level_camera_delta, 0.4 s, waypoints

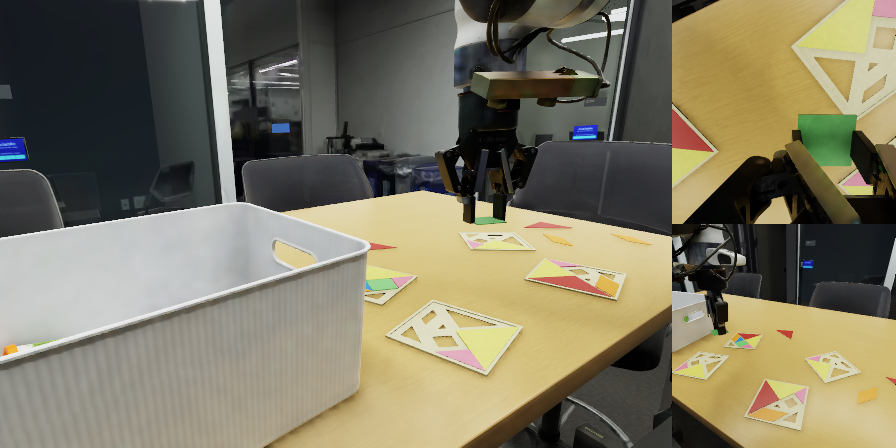R 205 132 538, 2 100 -5, -98 1 -17, 41. Camera 273, 0 26 97, 100 2 0

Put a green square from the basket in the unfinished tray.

R628539576506507502459
